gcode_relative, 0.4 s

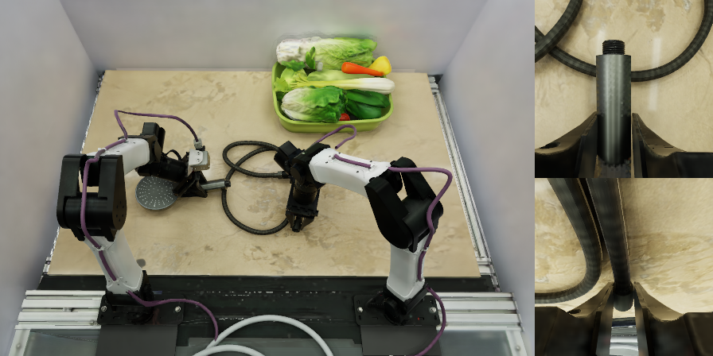R 222 -75 21, -6 3 -100, -23 -97 -2, 22. L 317 178 40, 1 -82 -57, -99 -7 8, 30. Camera -155 14 967, 48 -1 -88, 0 -100 1

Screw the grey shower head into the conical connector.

T1 G91 G1 X18.6 Y29.1 Z10.5 A11.4 B-0.8 C-18.6 S0.0
T2 G91 G1 X-49.5 Y-35.1 Z17.5 A3.7 B22.2 C12.7 S0.0
